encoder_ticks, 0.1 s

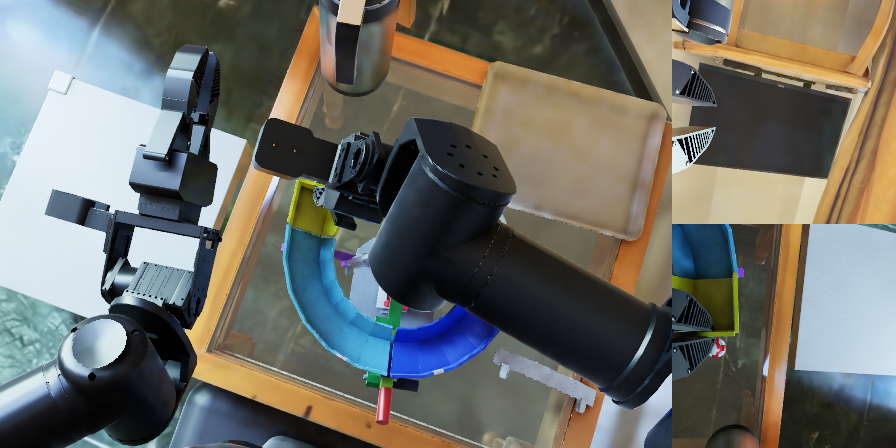R joints -48 -14 81 -96 -3 63 40, 366 91 235, 6 35 -94, 99 7 9, 4. L joints 19 32 -35 -117 126 -44 -33, 413 240 394, 98 13 12, -14 18 97, 18. Camera 172 16 1086, 18 6 -98, 31 -95 0
1504,1885,2969,960,2012,2763,2507,4,2262,2411,1647,716,3481,1544,1670,18

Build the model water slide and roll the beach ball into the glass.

1505,1887,2972,969,2012,2759,2508,0,2262,2411,1647,716,3481,1544,1670,19
